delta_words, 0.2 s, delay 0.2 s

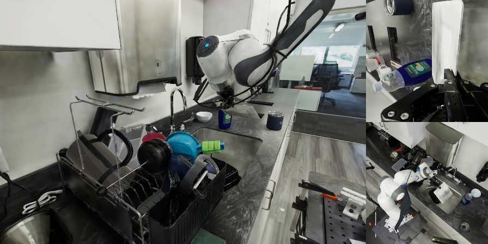R 212 193 760, 42 65 64, -41 76 -51, 4. Camera 437, 0 34 94, 100 1 0

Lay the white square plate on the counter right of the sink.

R right 59 down 83 away 80 tipaway 11 ccw 1 tipright 10 close 4
